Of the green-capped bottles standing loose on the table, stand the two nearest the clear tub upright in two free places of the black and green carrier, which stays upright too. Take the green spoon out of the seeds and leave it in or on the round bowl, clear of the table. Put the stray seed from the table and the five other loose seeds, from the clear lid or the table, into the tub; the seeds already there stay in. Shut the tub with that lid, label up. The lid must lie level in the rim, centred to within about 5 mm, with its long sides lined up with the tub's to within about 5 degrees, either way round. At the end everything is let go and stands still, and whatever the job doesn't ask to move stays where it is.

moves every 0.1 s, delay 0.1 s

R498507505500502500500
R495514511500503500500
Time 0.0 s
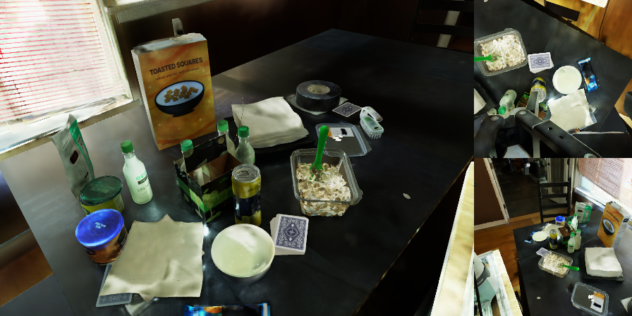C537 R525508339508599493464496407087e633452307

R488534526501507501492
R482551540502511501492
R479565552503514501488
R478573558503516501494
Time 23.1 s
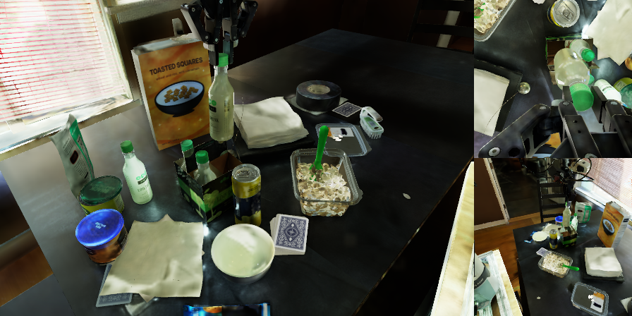C537 R489550385493600495419491442025e596450331

hold
R498501501
R497500500
R497500501
R497500501
R497500501
R497500501
R497500501
R498503503500498501490
R498505504499497502490
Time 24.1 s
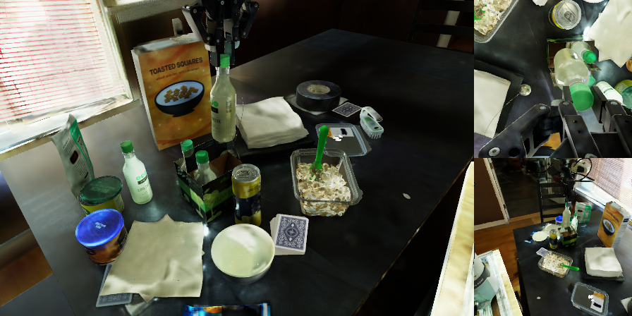C537 R490550385493600494419491441025e595451332

R498511503499497501490
R498517503
R497523505
R495527506
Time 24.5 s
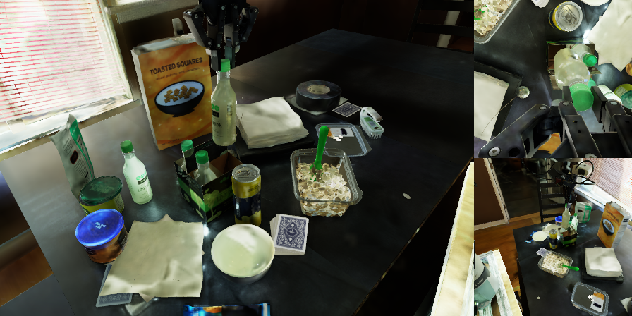C537 R490553385494600492421491440025e594451333

R495530506
R496531506502500503490
R498529504502500502490
R500526503502500502490
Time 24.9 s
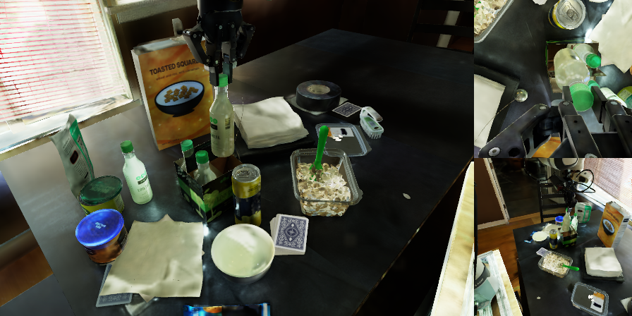C537 R488561386494599492421490440025e591452336

R501520502502500502490
R501516502502500502490
R502512502503499502490
R502509502503499502490
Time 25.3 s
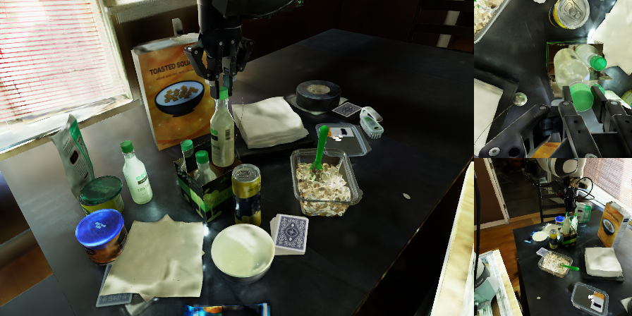C537 R488567387494599491421490440025e588453337

R503507502503499502490
R504505502503500502490
R506504503503500502490
R507504505503500502490
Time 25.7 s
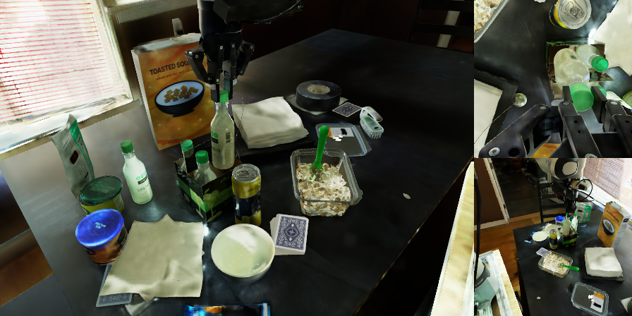C537 R488568387494599491421490440025e588454338

R508504505502500502490
R509503506502499502490
R508504505502499502490
R506505503502500502490
